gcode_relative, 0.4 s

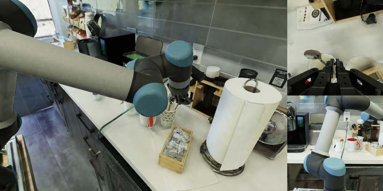R 709 -262 165, 44 20 -88, -6 -96 -25, 5. Camera 225 -577 555, 55 63 -55, 75 -66 1

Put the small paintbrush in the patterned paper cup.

G91 G1 X0.6 Y0.2 Z-0.5 A0.0 B0.0 C0.0 S0.0
